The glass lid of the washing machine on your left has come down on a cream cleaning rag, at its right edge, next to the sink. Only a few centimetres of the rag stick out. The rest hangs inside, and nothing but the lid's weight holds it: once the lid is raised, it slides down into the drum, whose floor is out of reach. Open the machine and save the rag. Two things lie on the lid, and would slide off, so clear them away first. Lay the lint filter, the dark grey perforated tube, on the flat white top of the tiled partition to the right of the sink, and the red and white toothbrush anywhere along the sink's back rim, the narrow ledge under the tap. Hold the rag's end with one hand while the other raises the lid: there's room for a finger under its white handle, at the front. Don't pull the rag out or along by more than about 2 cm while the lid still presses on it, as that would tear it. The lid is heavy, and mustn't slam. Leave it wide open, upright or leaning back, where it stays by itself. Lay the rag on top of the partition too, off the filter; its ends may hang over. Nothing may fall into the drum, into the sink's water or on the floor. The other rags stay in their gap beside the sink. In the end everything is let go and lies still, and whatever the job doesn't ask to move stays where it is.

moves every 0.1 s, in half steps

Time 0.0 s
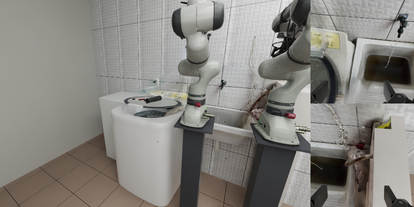C518 R718512509517590541590502457088e643461380 L594508566521588542590500456088e546461424

R494502502500498500492 L496504501498500501492
R488504504500496500492 L490508503498500501492
R476510511500492500493 L479516508497500502494
R467512512503488500500 L471522511495502504500
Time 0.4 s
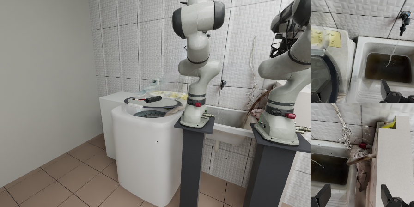C518 R714513510516590541592502461080e644461379 L592510567520589540590500456080e547460425

R453516520503484500500 L460532517492502503500
R444520522503482500500 L453538520491502504500
R439522525503480500500 L445540523492502506500
R442522523503480500500 L446540525492502506500
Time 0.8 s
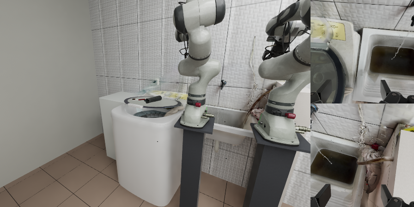C518 R705517514511589544596502472080e648463376 L583517570517592535589500455080e549456429

R442522523503480500500 L449538522491502504500
R437522526503480500500 L451538521491502504500
R439522525503480500500 L448538521492502506500
R442522523503480500500 L445540520492502506500
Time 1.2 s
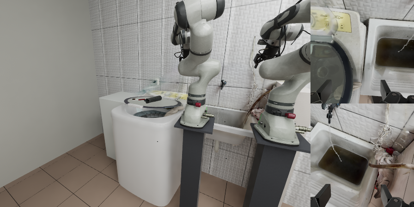C518 R691522519503588547599503489080e656463374 L571527574514595528589500454080e551449438

R442522526503480500500 L444542522491502504500
R437524526503480500500 L448540524491502504500
R436526528501480502500 L448540524492502506500
R437524526501478502500 L449538522492502506500
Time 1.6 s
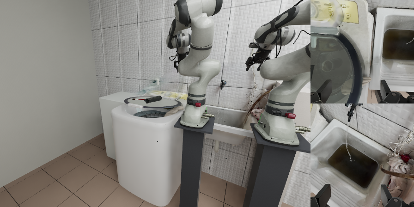C518 R678527524495588548600503505080e664460375 L560535578511597521588500452080e552443448

R440522527503478500500 L448538521492502506500
R442520526503480500500 L445540520489502506500
R442524526503482500500 L447540522489502506500
R440524527501480502500 L449538522492502506500
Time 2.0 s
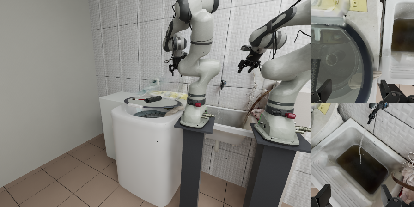C518 R667531528489587548598502518080e671456380 L551543581508599514587500451080e554439459

R440524527500480500500 L451538521494502505500
R442520526501480502500 L447542519491502504500
R440520527503480500500 L445542523489502506500
R439524525503478500500 L447540526489502506500
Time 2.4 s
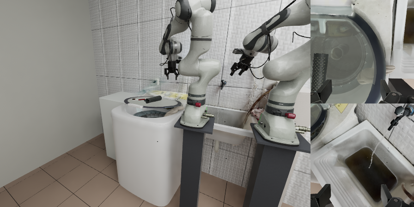C518 R653536534481587546594502535080e678447392 L538552586503600507587501450080e556436475

R437524526501478502500 L452538523491502504500
R437522529501480502500 L450538520492502503500
R441520528501480502500 L451538521494502505500
R442522526503480500500 L449542522491502504500
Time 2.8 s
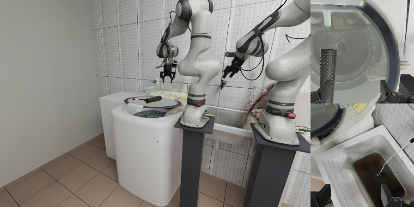C518 R641541538475586544588501548080e682441405 L529559589500600501586501449080e558435488

R442522526501480502500 L448544524491502504500
R439522528501480502500 L446542525491502504500
R440522530501480502500 L449538522492502506500
R445520526501480502500 L451538521491502504500
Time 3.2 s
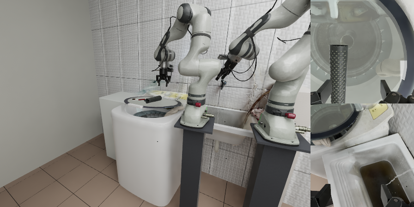C518 R627546544468586540578501562080e682436423 L517569594496600493585500448080e562439507

R443522524501480502500 L453542520492502503500
R443520524503482500500 L454544519492502503500
R466514518503490500500 L474528512
R481510511501494502500 L481524511
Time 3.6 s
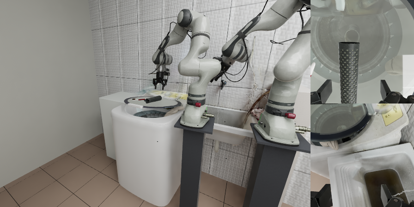C518 R618549548463585538571500570080e680435435 L509577597493599489585500447080e564444519

R486504508501492502500 L482524506
R480506510500492500500e484498519 L475534506498500501500
R483508507e479498515 L486526508
R491506504500498500500 L494516509
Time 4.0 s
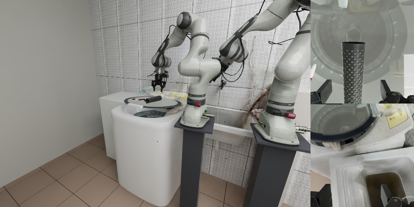C518 R615551549462585536568500573080e678435438 L506582598493599488585500447080e564447524

R495502504 L491514504
R495502504500498500500 L490516503
R492502503 L494516505
R495502504500498500500 L496512505
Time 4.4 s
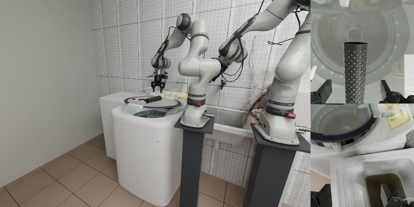C518 R614551549461585536568499574080e677435438 L505584598493599488585500447080e564448526

R497502502 L492512503
L492514503
L495512504
L498506504
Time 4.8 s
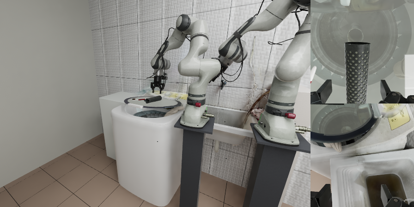C518 R614551549461585536567500574080e677435439 L503586598493599488585500447080e563449528

hold
hold
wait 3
L499508498
L498514497500502500500
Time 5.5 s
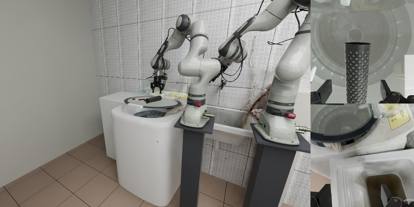C518 R614551550461585536567500574080e677435439 L503587598493599488584500446080e563450529

L494528495500504500500
L494536495
L494540495
L496536498500502500500
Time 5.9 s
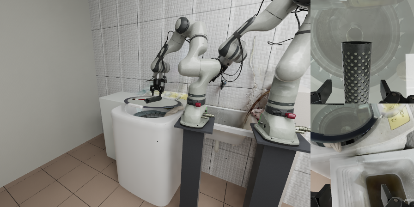C518 R614551550461585536567499574080e677435439 L502594597493599488583499445080e562453533

L498528497
L497514500
L497510500
L498512501
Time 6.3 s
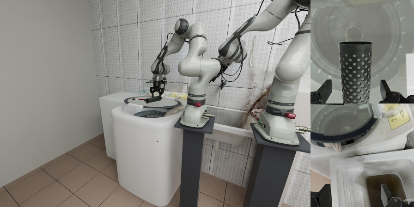C518 R614551550461585536567499574080e677435439 L502598596493599488583499445080e562454535

L497518500
L497518500
L500508500
L500506500
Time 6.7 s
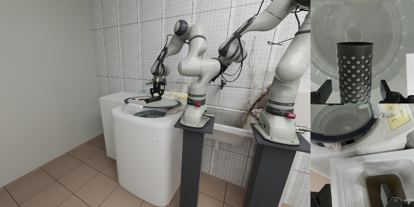C518 R614551550461585536567499574080e677435439 L502601596493599488583499445080e561456536

L500510500
L498508501500500500460
L498504501500500500460
L498496501500500500460
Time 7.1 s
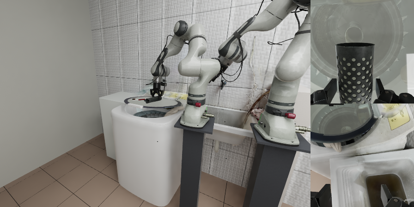C518 R614551550461585536567499574080e677435439 L501602596493599488583499445061e561457537

L500498500500500500460
L500498500500500500460
L500498500500500500460
L500498500500500500460
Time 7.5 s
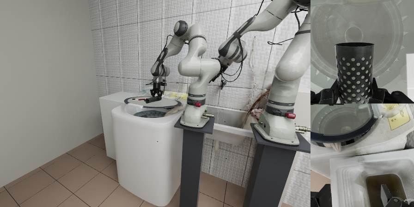C518 R614551550461585536567499574080e677435439 L501602596493599488583499445050e561457537

L500498500500500500460
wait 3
L500490500
L501482502
L504466502
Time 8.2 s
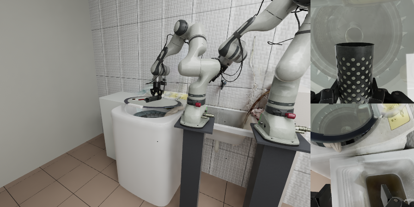C518 R614551550461585536567499574080e677435439 L501600597493599488583499444050e561456536

L507458502
L519450499501494502490
L529446496501488502490
L544456490503480500490
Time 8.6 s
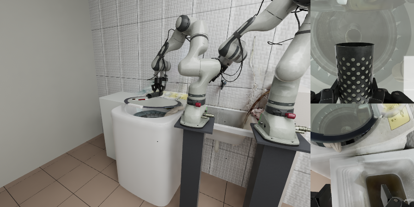C518 R614551550461585536567499574080e677435439 L506589597494599489587500450050e564449528

L552466486503474500490
L559480482501472502490
L566484481501470502490
L564486482504470502490
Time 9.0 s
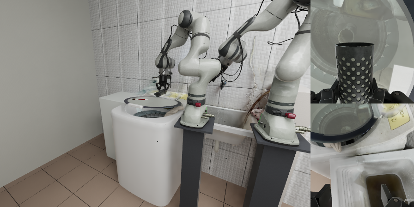C518 R614551550461585536567499574080e677435439 L517585594496599489595500467050e566444521

L559486482504470502490
L559486482504470502490
L563486484504470502490
L566484481504468502490
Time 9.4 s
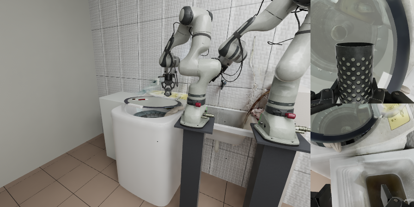C518 R614551550461585536567499574080e677435439 L531582590498600491599501490050e567440512

L563484481504468502490
L560484483503470500490
L558486484503472500490
L561486482504470502490
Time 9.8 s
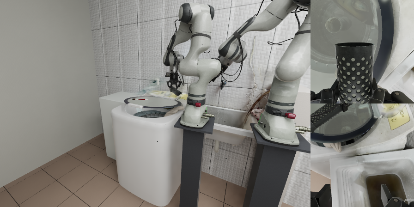C518 R614551550461585536567499574080e677435439 L545578586499600493599502516050e564437502

L564486482504468502490
L567484483504468502490
L565486484504470502490
L564486482504470502490
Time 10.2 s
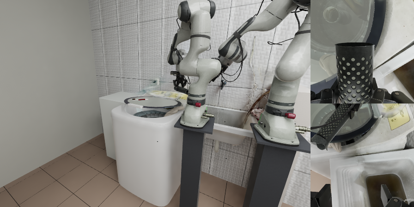C518 R614551550461585536567499574080e677435439 L559575582500600495592502539050e562435493

L559486482503470500490
L560484483503470500490
L564484482503470500490
L569484482504470502490
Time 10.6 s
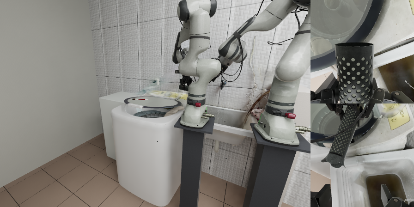C518 R614551550461585536567499574080e677435439 L573572579501600498581501559050e561435487

L565486480504470502490
R497508502 L561488478504474502490
R492514506 L557490476503478500490
R485530513 L543492478503486500490
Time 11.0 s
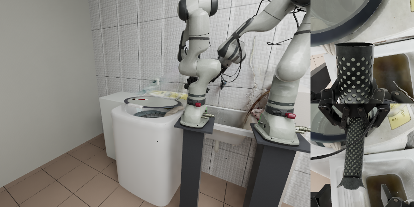C518 R612553550461585536567500574080e675435442 L585570574500600500569500572050e560435481

R481538519 L534494482500492500490
R480544520 L520498487
R480538520 L514500492
R483530517 L509500496
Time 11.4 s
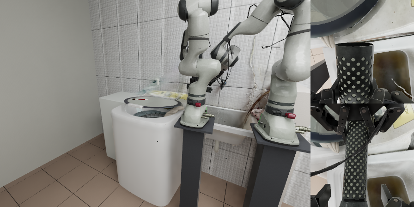C518 R609562554462585536567499574080e665436450 L589569572500600500568501574050e560435480

R488524514 L505500496
R489520508 L504498499
R490516507
R492514506
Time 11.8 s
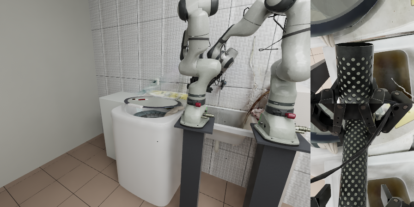C518 R607566556461585536567499574080e657437453 L589569571500600500568500574050e560435479

R492512506
R495508504
R495508504
R494510502
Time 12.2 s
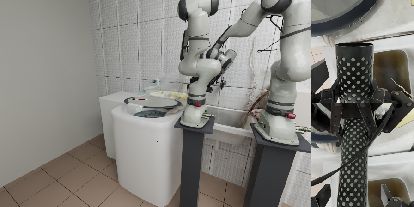C518 R606568557461585536567499574080e654438454 L589569571500600500568500574050e560435479

R492512503
R495508504
hold
hold
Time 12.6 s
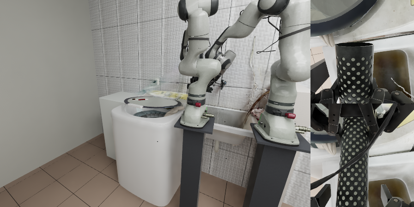C518 R605569557462585536567499574080e651439455 L589569571500600500568500574050e560435479

hold
hold
hold
hold
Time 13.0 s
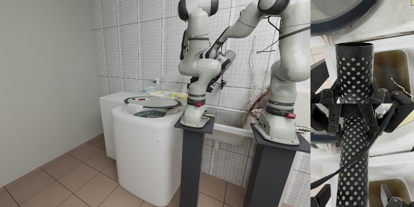C518 R605569557461585536567499574080e651439455 L589569571500600500568500574050e560435479

hold
hold
hold
R499500498500500500460
R499498498500500500460
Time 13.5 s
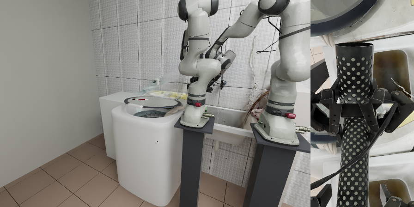C518 R605569557461585536567500574073e651438455 L589569571500600500568500574050e560435479

R500498500500500500460
R501498502500500500460
R500500500500500500460
R500500500500500500460
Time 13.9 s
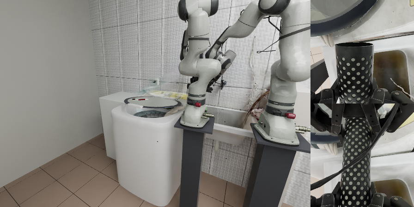C518 R605569557461585536567500574046e652438455 L590569572500600500567500574050e560435479

R501500502500500500460 L498502497
R501500502500500500460 L498502497
R501500502500500500460
hold
hold
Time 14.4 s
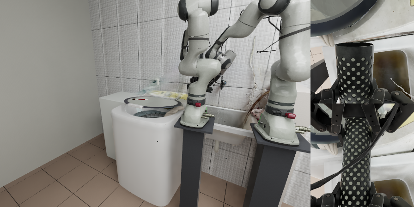C518 R605569557460585536567500574046e652438455 L589569572500600500567500574050e560435479

L499500498500500500530
L499500498500500500530
L499500498500500500530
L501498502502498499521
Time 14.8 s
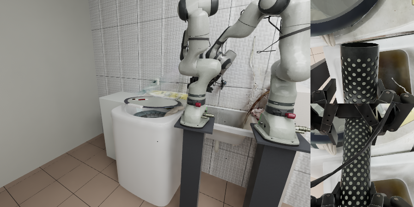C518 R605569557461585536567500574046e652438455 L589569571500600499568500574073e560435479

R501500494 L498496507503498500512
R506500491 L493498510
R520500480 L480498520
R530496473500502500490 L470496530
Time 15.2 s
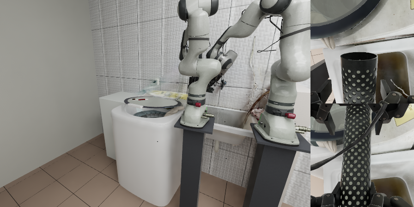C518 R607569556461585536567499574046e653438455 L588568572500600500567500574080e560435479

R546492468500506500490 L453496534498494501500
R552488469500508500490 L445498533498490501500
R558486474498514501490 L438502531498486501460
R563484481500516500490 L432508525500482503460
